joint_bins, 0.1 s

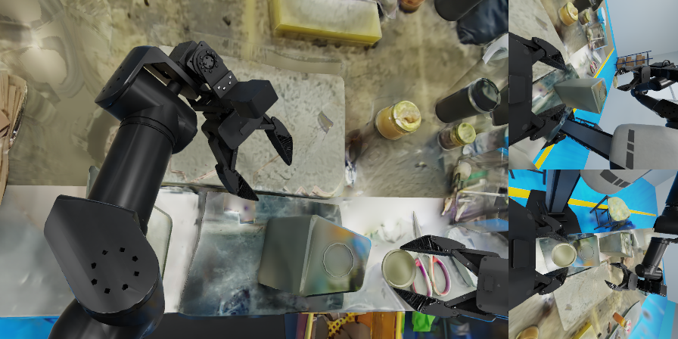R joints 28 -44 -38 -158 -11 60 83, 263 -226 296, 22 63 -74, 94 -34 -1, 64. L joints -70 4 -83 -22 47 -29 -104, 422 -42 225, -64 -62 -45, -69 72 0, 84. Camera 321 201 894, 18 -29 -94, -7 -96 29

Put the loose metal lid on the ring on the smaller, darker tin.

128 128 129 128 128 128 128 140 128 128 127 128 128 128 128 230
